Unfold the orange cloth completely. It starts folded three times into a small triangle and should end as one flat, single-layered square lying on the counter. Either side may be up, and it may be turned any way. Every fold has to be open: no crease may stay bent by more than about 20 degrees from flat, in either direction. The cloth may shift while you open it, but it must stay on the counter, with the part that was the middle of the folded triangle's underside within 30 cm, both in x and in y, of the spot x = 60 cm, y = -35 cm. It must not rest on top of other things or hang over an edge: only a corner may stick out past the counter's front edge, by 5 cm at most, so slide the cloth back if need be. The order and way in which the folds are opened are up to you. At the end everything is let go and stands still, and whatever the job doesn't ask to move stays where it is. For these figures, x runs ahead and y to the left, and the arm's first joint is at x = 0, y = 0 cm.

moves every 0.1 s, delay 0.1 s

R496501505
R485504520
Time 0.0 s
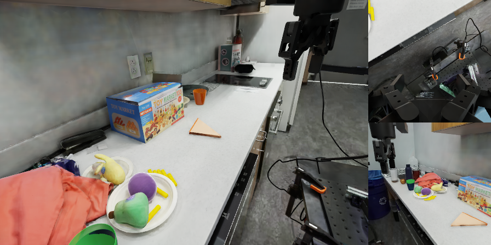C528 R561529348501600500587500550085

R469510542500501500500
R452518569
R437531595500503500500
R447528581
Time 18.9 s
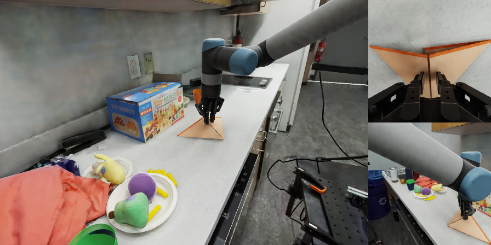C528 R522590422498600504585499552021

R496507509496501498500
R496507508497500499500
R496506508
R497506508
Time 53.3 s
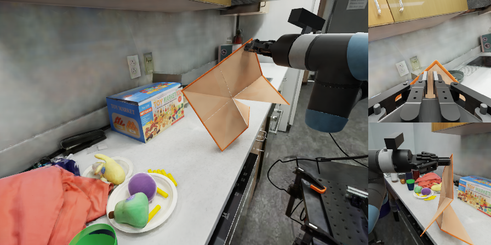C528 R549518403459502591588527539008

R496502525493501495491
R496503525493501495491
R496503525493501495491
R497502521494500496491
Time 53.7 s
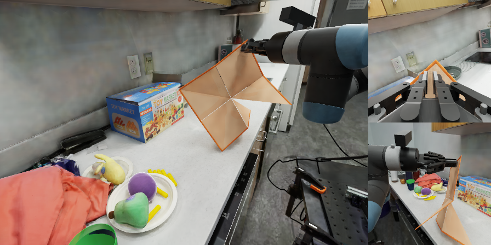C528 R548519408460509591589526537008

R496503521494500496491
R495503521494500497491
R494503522494500496491
R494503523493501496491
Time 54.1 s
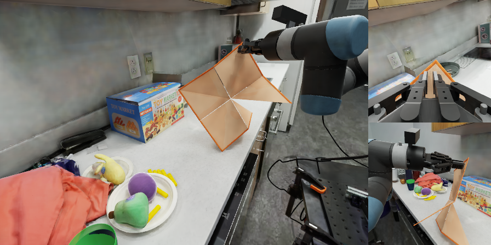C528 R547520413460515591590524536008

R493504524493501496491
R493504524492501496491
R493505525492501496491
R494504522493500497491
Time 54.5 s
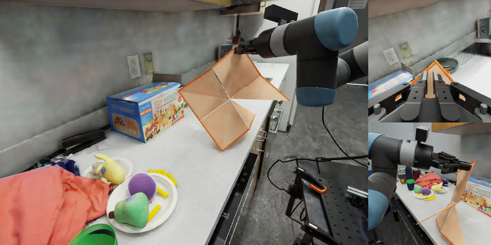C528 R545521418461521590591523534008

R494504521494500497491
R493505521494500497491
R492505522493500497491
R492506523493500496491
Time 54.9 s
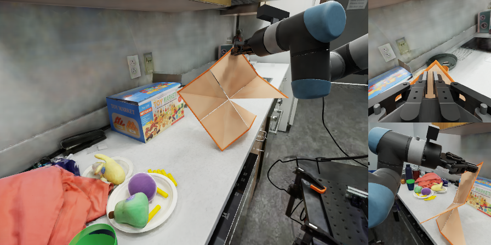C528 R544523423462527588592523532008

R491506523492500496491
R491506524492501496491
R491506524492501496491
R493505521493501497491
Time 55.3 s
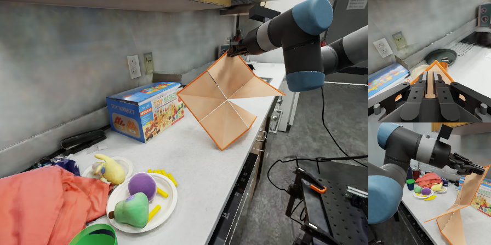C528 R542525428463534587593521531008

R493506520493500497491
R492507520493500497491
R491508520493500497491
R491509521493500497491
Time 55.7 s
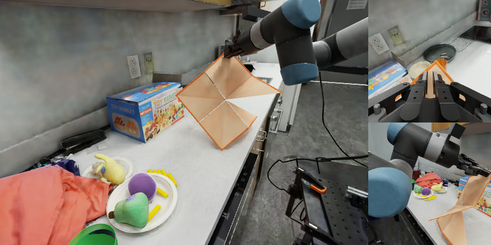C528 R540526432465540584593521529008

R491509522492500497491
R491509522492500497491
R491509522492500497491
R492507518493500497491
